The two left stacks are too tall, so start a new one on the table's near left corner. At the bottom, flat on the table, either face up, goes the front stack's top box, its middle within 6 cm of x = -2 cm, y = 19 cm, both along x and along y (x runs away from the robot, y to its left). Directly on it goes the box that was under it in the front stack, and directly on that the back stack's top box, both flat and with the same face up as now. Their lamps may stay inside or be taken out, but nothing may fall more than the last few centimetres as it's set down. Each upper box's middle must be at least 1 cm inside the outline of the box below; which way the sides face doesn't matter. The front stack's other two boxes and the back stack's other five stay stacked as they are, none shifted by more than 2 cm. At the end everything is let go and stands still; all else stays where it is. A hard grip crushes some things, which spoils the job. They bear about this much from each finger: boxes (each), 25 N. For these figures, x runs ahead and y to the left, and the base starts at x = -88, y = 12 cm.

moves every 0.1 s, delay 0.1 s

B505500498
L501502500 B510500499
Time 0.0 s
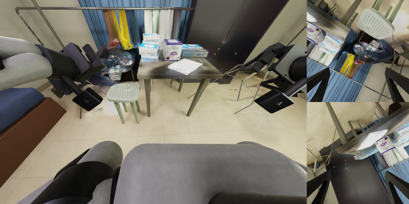C545 R584537317501560580417457534089e614567224 L452537319504561579417546469089e418566225

L501502500 B515500500
B518500500
B519500500
B519500499
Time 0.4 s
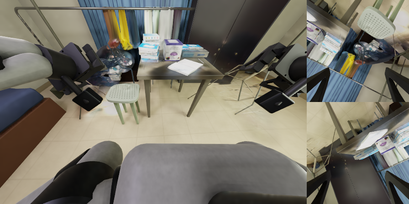C546 R583538313501560580417457534089e614569219 L452539315504561579417546469089e418568220

B519500499
B519500499
B519500500
B519500500
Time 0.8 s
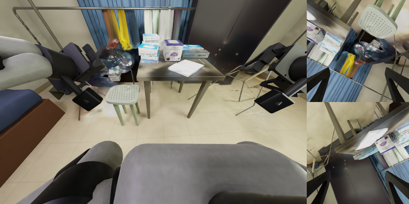C546 R584538320501560580417457534089e614568225 L452538322504561579417546469089e418568227

B519500499
B520500499
B520500499
B520500499
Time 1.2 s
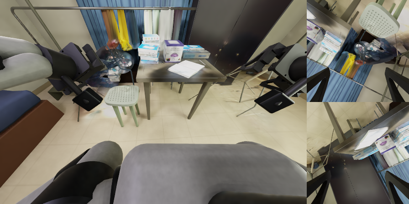C546 R582536316502560580417457534089e612567222 L451537319505561579417546469089e416566224

B519500500
B519499500
B519499499
B519499500
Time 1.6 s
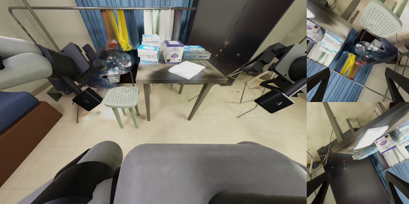C546 R582537316501560580417457534089e612567221 L451537318504561579417546469089e417567223

B519499499
B519499499
B519499499
B519499499
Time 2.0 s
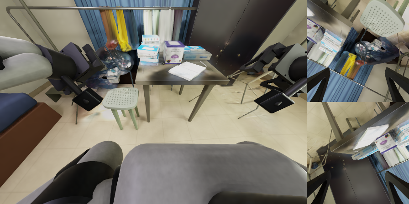C545 R581541317501560580417457534089e611572223 L449542319504561579417546469089e415571225

B520499500
B520499499
B520499499
B519499500
